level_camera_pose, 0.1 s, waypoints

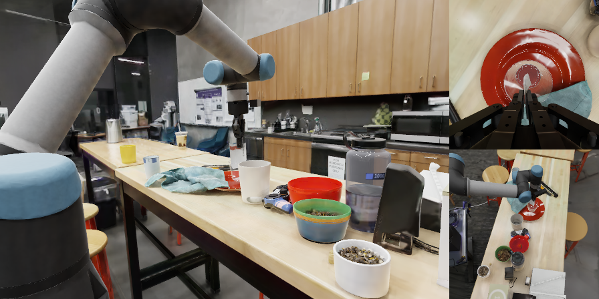R 50 134 1014, 1 100 1, -26 1 -96, 3. Camera 291, -1 15 99, 100 5 0
R513534503501600501474501404003

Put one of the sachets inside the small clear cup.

R513539503500600500474500403000
